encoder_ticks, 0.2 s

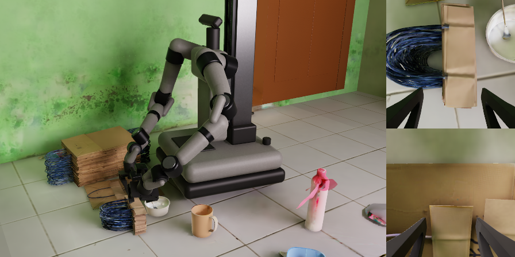R joints -15 10 -56 -80 -42 43 -59, 426 40 24, -3 18 -98, 100 5 -3, 53. L joints -20 61 -36 -71 3 -28 -53, 462 324 130, 15 -56 -81, -99 -2 -17, 64. Torso joints 11. Base. Camera 744 1681 921, -33 -88 -34, -94 35 0
1879,2163,1408,1141,1576,2539,1378,53,1816,2737,1636,1235,2081,1728,1439,64,11,0,0,2048

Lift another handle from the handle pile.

1879,2163,1408,1141,1576,2539,1378,58,1816,2737,1636,1235,2081,1728,1439,65,11,0,0,2048
